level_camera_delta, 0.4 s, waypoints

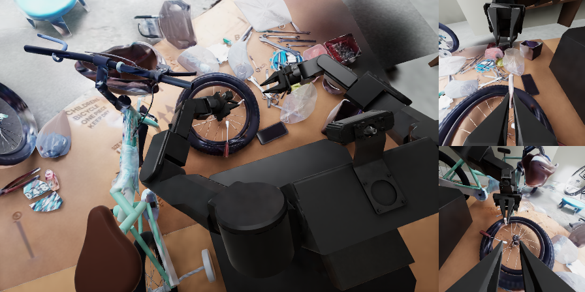R 177 756 486, -93 29 -25, -30 -17 94, 27. L 70 806 441, 86 40 33, 30 13 -95, 6. Camera 1075, 0 95 31, 100 0 0

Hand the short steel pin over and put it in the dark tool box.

R500500500500500500499 L532475516506501493494
